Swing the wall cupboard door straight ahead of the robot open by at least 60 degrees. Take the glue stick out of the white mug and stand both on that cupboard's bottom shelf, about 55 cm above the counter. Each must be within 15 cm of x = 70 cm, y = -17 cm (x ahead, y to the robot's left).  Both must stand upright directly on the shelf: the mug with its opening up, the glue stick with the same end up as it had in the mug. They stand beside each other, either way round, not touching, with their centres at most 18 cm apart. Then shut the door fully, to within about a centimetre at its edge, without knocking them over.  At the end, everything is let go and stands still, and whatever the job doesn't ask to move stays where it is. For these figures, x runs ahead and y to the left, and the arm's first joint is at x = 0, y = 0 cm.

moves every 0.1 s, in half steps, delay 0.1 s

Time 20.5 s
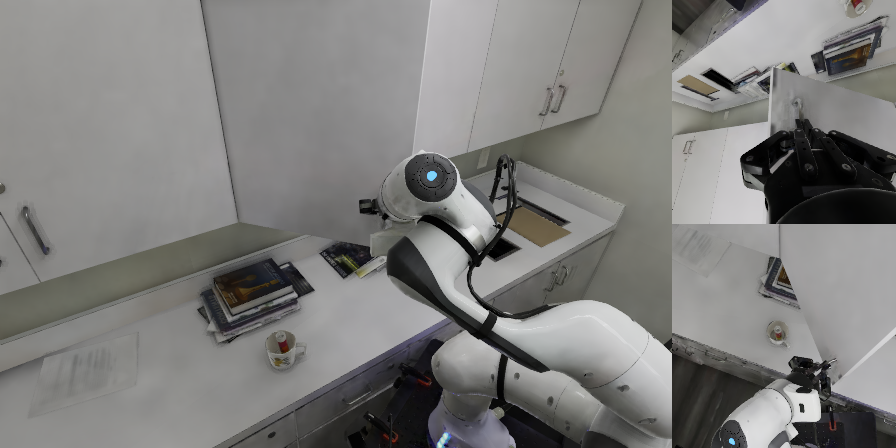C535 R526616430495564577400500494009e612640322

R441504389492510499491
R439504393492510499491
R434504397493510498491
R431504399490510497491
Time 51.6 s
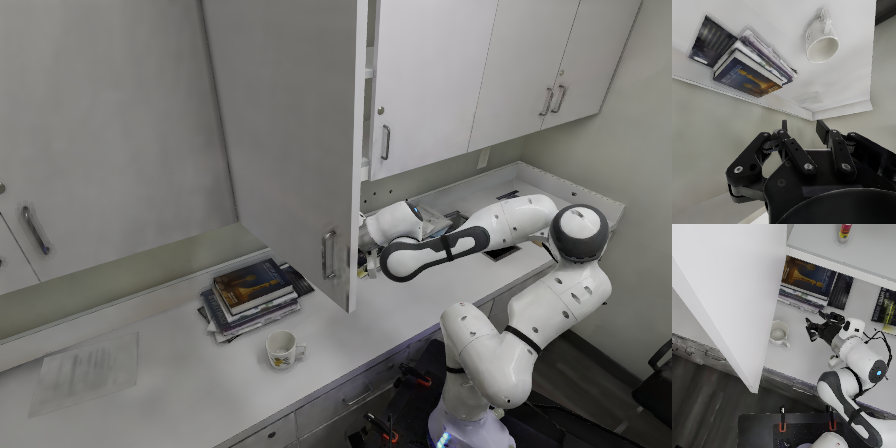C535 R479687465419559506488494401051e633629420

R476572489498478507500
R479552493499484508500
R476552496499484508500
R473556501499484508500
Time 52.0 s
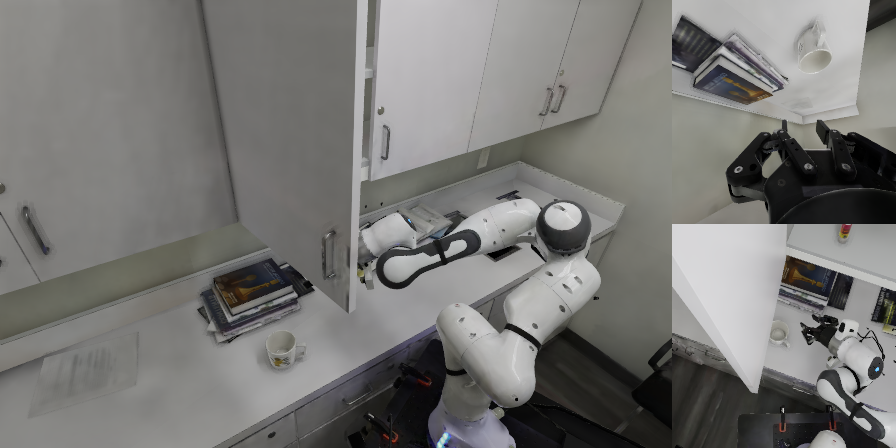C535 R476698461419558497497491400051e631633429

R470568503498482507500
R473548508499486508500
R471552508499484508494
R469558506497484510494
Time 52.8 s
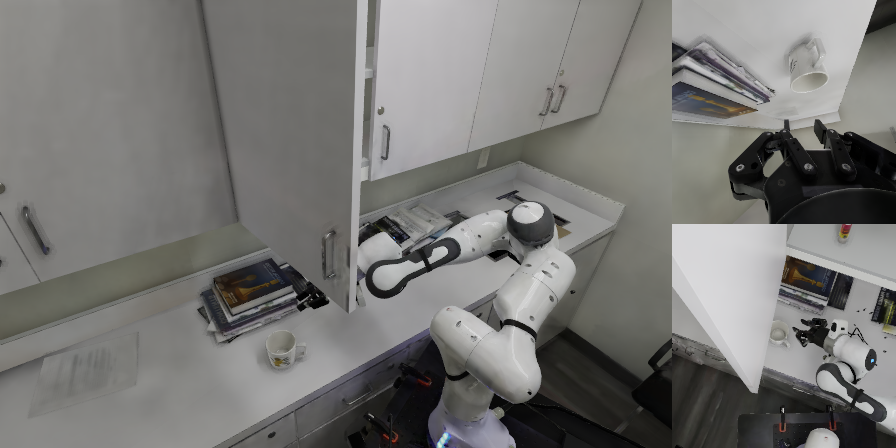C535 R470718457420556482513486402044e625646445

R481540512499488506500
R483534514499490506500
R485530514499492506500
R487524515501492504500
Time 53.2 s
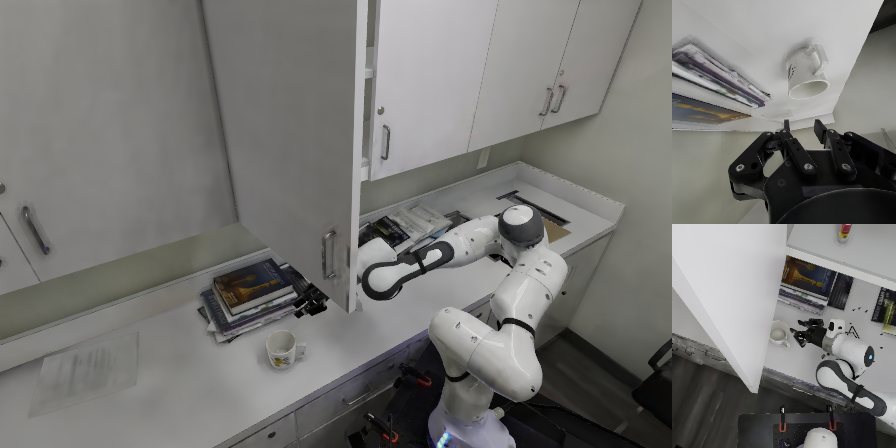C535 R467724455420555476518484403044e623652449

R490522516501494504500
R491520517501494504500
R491520517501494504500
R491520517502494503500
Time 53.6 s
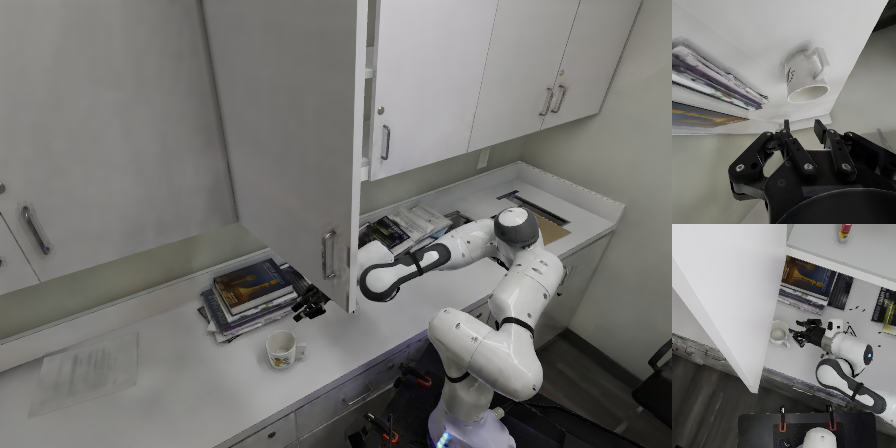C535 R466727455421555474520483404044e622655451

R492514519502496503500
R492510519e502530509
R495506519e503526508
R498504520
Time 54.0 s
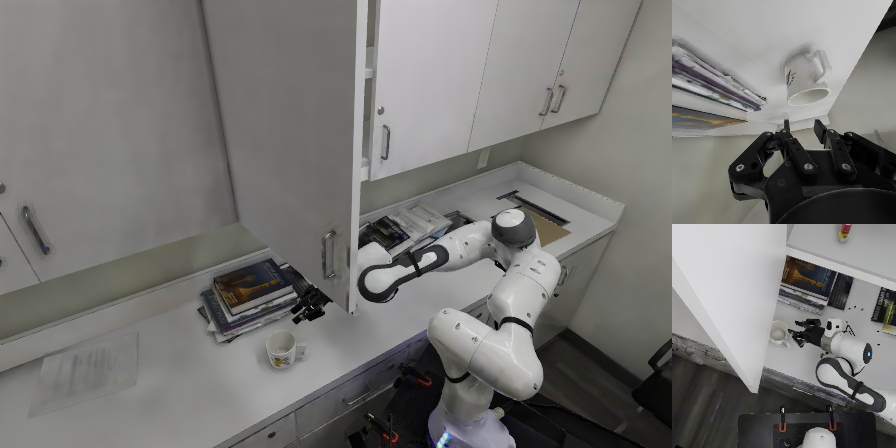C535 R465729454421555472522484404044e621657452

R498504520
R498502520
R499502518
R499500511
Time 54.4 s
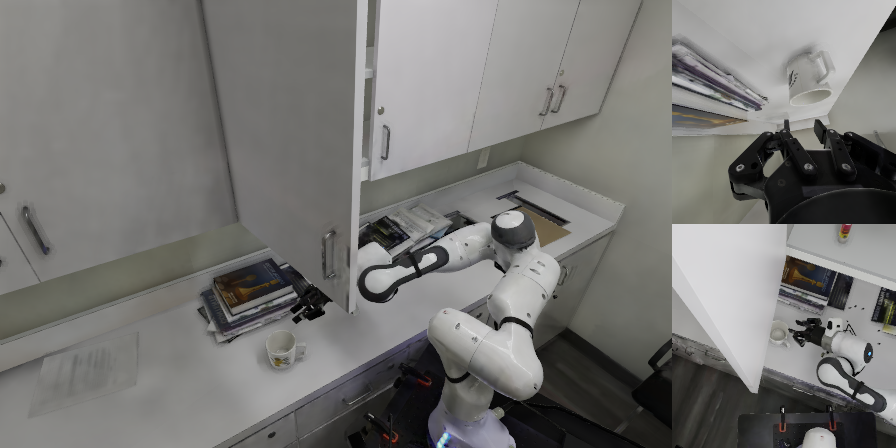C535 R465729456421554472523484404044e622659453

R499500506
hold
hold
hold
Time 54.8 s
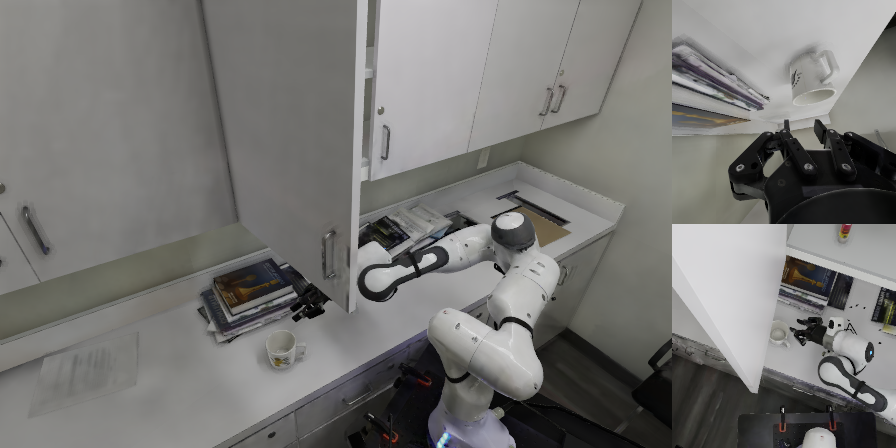C535 R465730457420554472523484404044e622661453

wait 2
R481522492
R462544484
R451552483
R443552486
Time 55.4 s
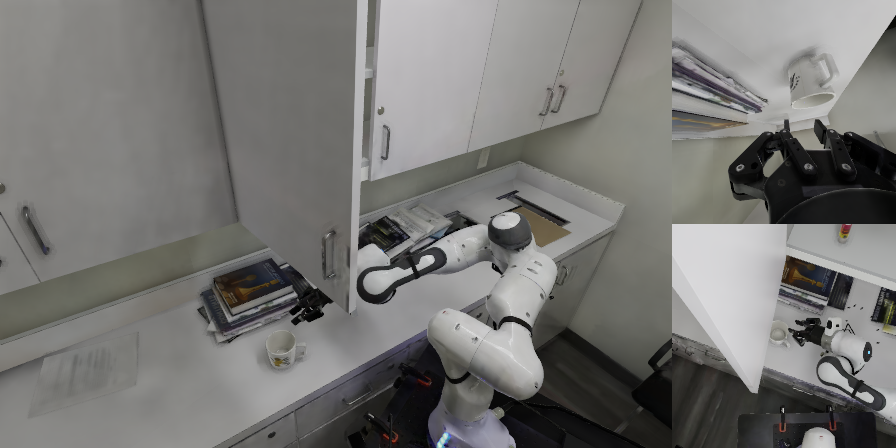C535 R464733455421554471523483404044e619661455

R444546490
R452538497
R461530502
R468522507502506503500
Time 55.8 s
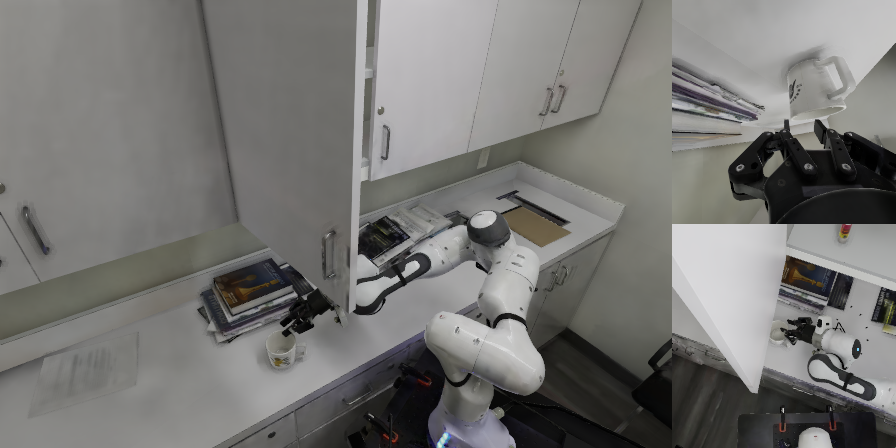C535 R456741451422555470525483405044e609663460

R475516510501506504500
R479512512501506504500
R480510510501506504500
R482508509501506504500
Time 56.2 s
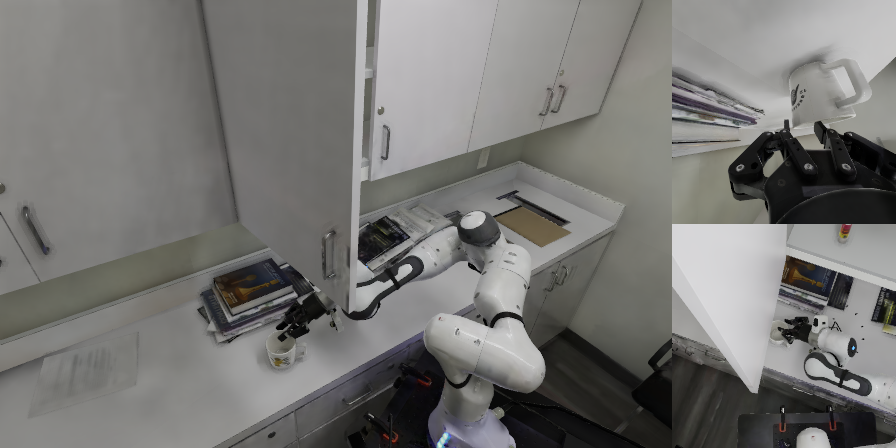C535 R453745450422555470525483405044e604665462

R482508509501506504500
R479508509501506504500
R483502511502506503500
R487498513504506505500
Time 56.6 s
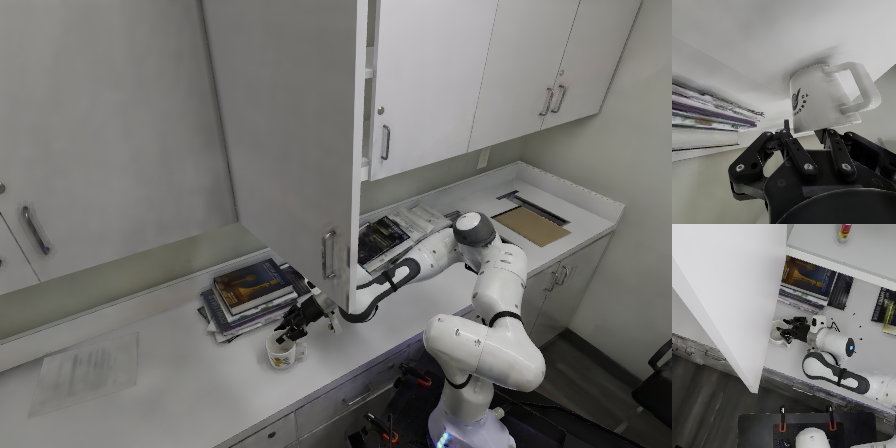C535 R452747450422555470525483405044e602666463

R490494513504506505500
R494492515502506503500
R494492515502506503500
R495492514502506503460
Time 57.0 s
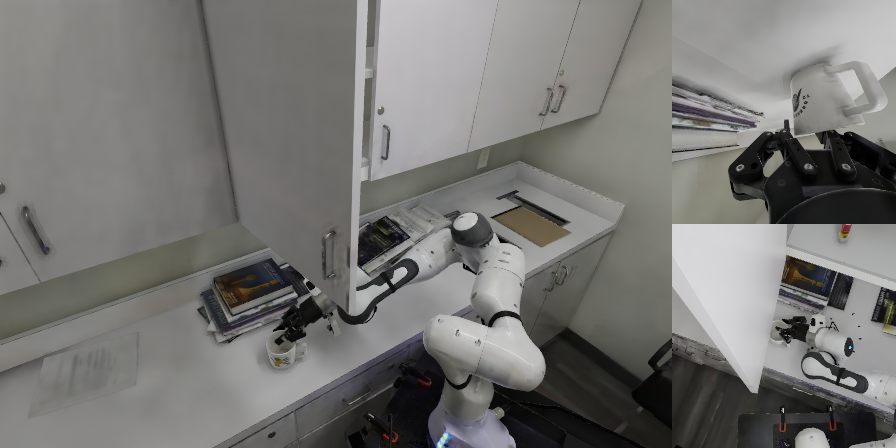C535 R451748450422555470525483405044e601666463

R496494511502504503460
R498498507501502502460
R500500503500500500468
R500500503500500500477
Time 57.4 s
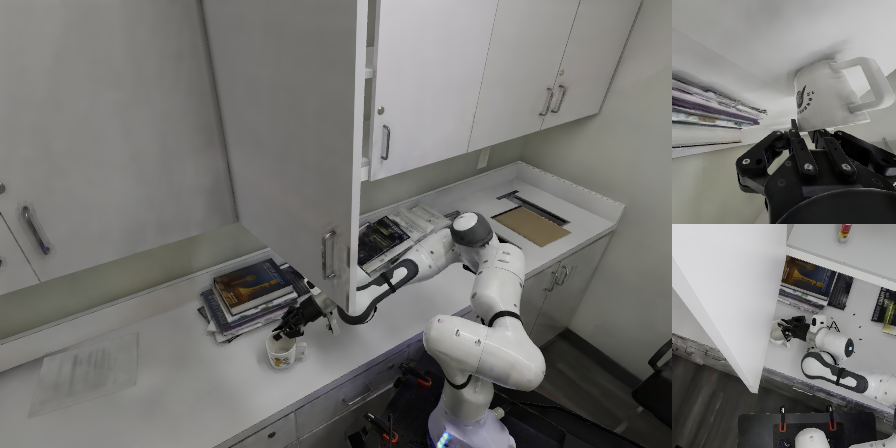C535 R450747451420554472523484404017e600666463

R500500500500500500487
R502500499500500500489
R502500499500500500489
R502500499500500500489
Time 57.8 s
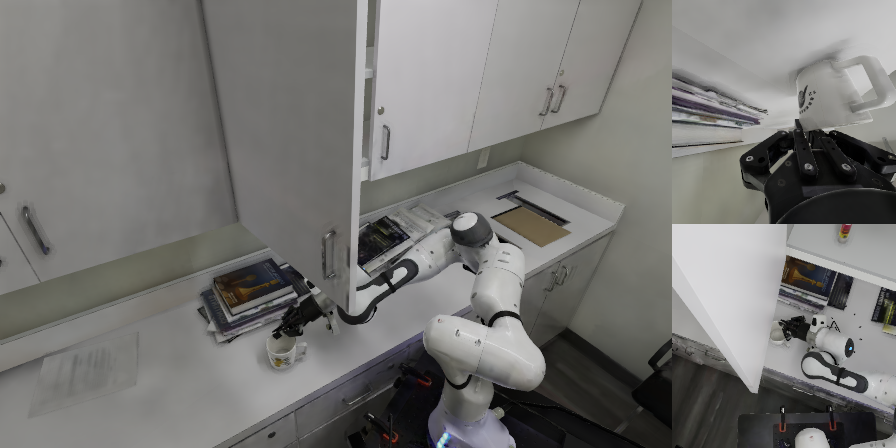C535 R450747451420554472523484404011e601666463

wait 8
R503454495500504500490
R507406489500508500490
R515362486500512500490
R526336485502516496491
R552338498501522492491
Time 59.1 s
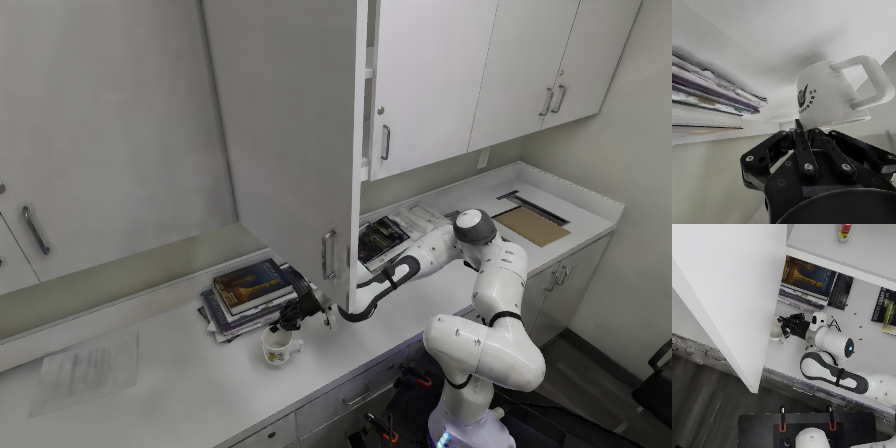C535 R448735451417550475520484403009e602661461

R571350510501528489491
R593372528501534489491
R605388543501540489491
R611400550501542489491
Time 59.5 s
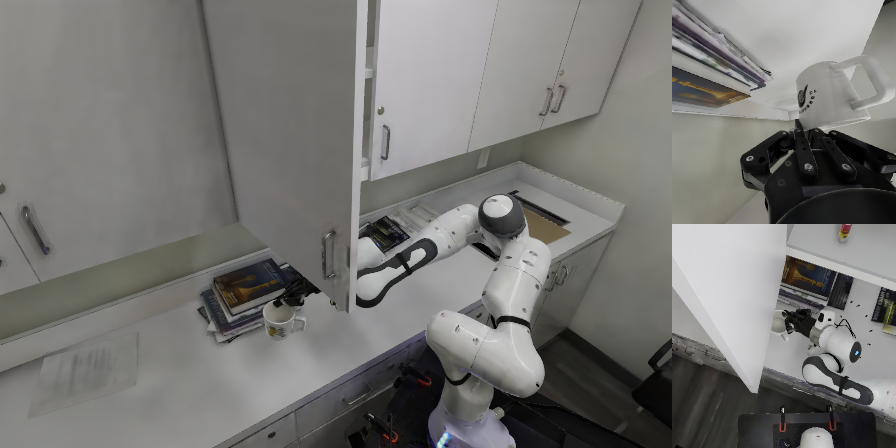C535 R455710454415550486507484402009e611642450

R610404553500544490491
R608404553498544491491
R603404554498544491491
R599402552497544492491
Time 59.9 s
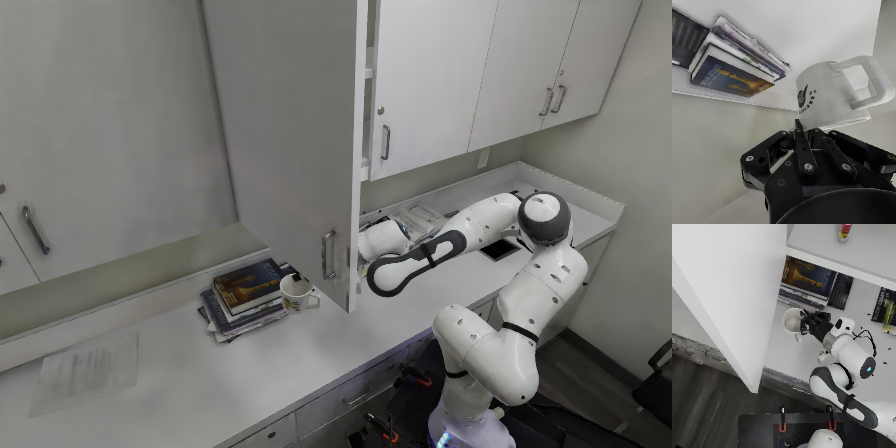C535 R470693464414551505486485402009e624629430

R595402550497542492491
R591398548495542494491
R589392545495542494491
R585386543495540494491
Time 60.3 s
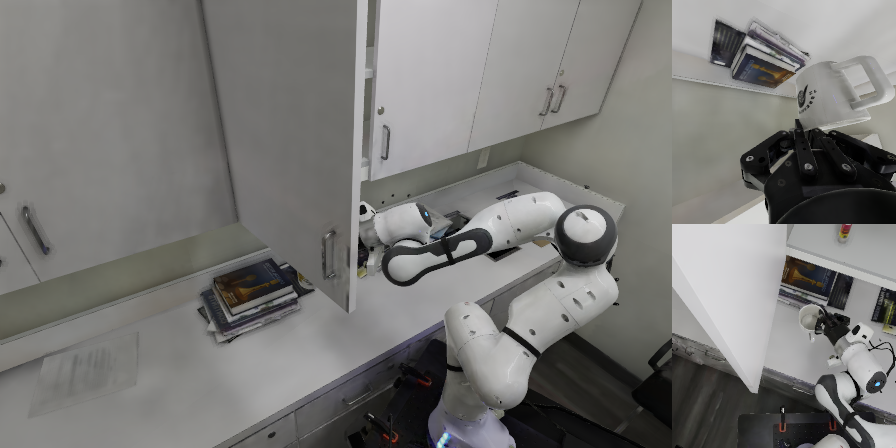C535 R483676473418551524464486408009e632621408

R581378538495540497491
R578366538493538498491
R576358535494538499491
R573352532494536499491
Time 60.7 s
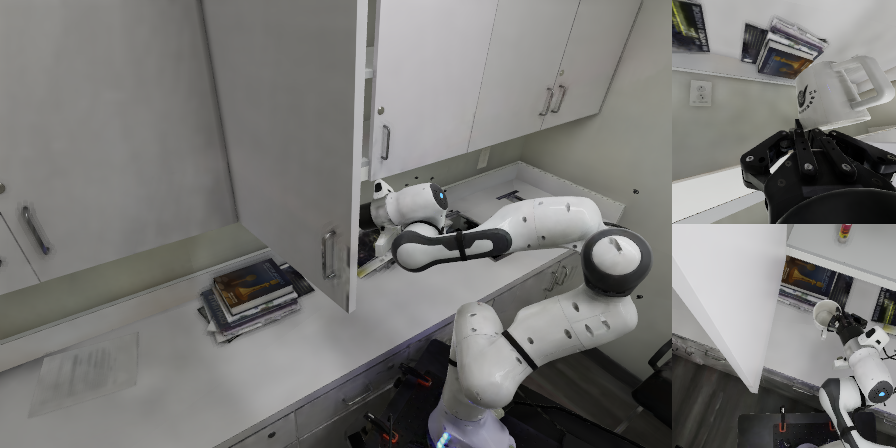C535 R494659480425553540446486417009e634619389

R569350527494536499491
R567350524494536499491
R564350523496536498491
R561352523495536497491
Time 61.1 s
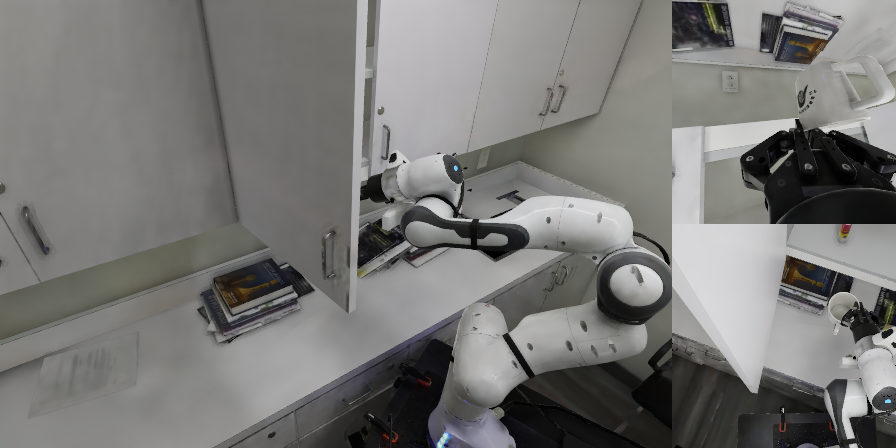C535 R504637485432552553433485428009e634620377

R561352523493536498491
R553354525493536498491
R547356527493538498491
R520366532493538498491e413446474
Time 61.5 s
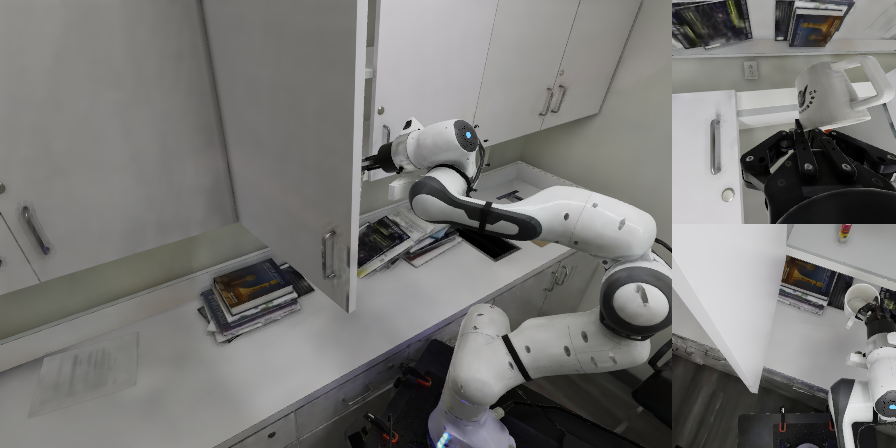C535 R513618488441551562422485439009e632619370

R500376538495536497491
R485420532493526495491
R480458526493516495491
R482486516492510496491
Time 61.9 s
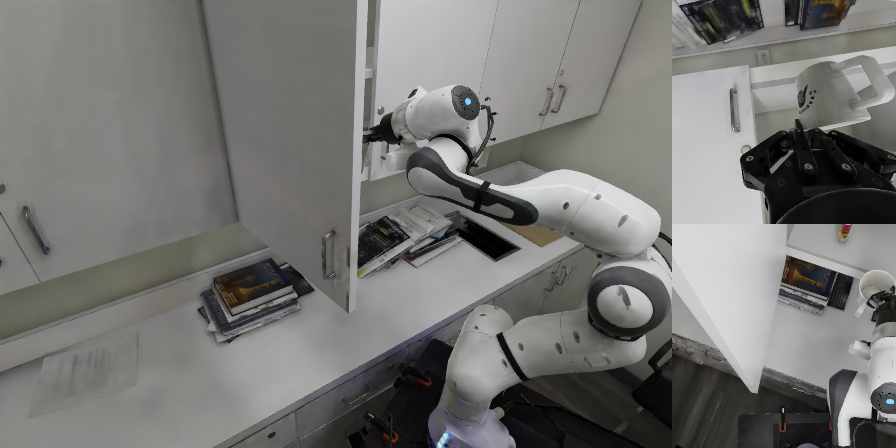C535 R516598492452550572413485453009e623614367

R491498507492506496491
R497496500493504498491
R499494496493504498491
R499494496
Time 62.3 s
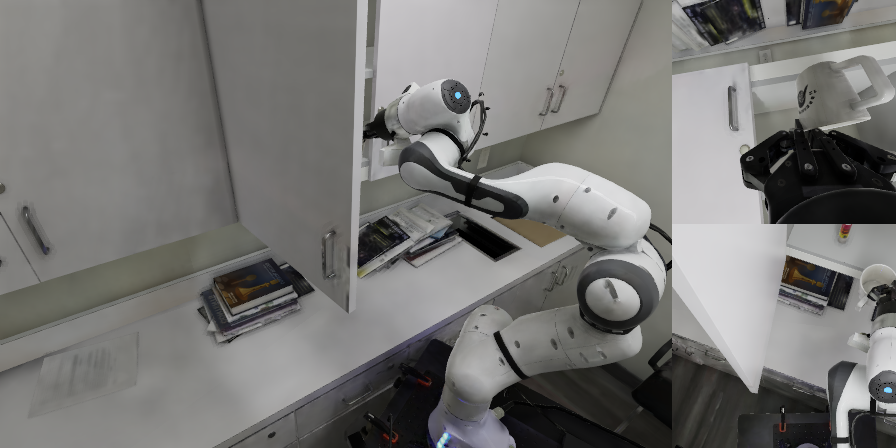C535 R515598495454552572412485455009e620611368

R498496497
hold
hold
hold
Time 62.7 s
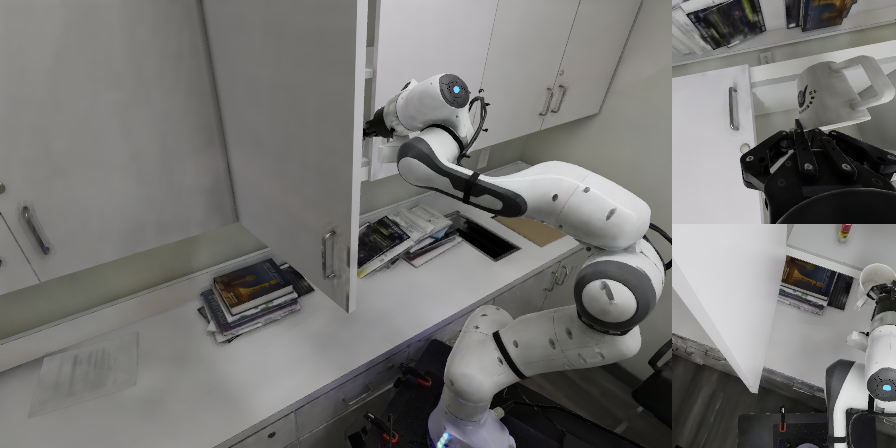C535 R515597494455554572411484457009e618610367

hold
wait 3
R487504525
R471508551500502500491
R459510571500504500491
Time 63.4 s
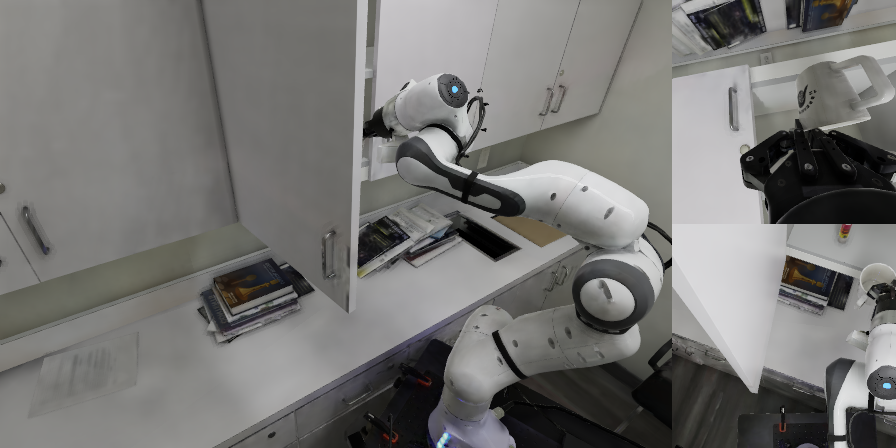C535 R514597495456554572411484457009e616610368

R445508586503504500491
R436506593504506502491
R436502593502506503491
R436500593502508503491
